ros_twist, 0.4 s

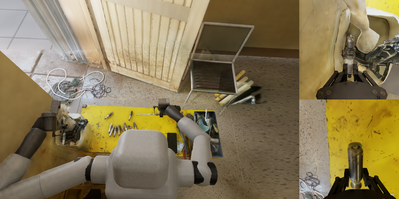R 448 -111 53, 8 -2 -100, -99 -9 -8, 27. L 229 500 316, 15 27 -95, 18 -95 -24, 11. Camera -38 -11 1284, 44 -1 -90, 3 -100 2

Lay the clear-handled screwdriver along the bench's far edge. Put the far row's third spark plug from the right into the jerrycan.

right_twist: {linear: {x: 0.022, y: -0.007, z: -0.035}, angular: {x: 0.03, y: 0.17, z: -0.05}}
right_gripper: {position: 0.000}
left_twist: {linear: {x: -0.049, y: 0.037, z: -0.085}, angular: {x: -0.01, y: 0.10, z: 0.10}}
left_gripper: {position: 0.000}
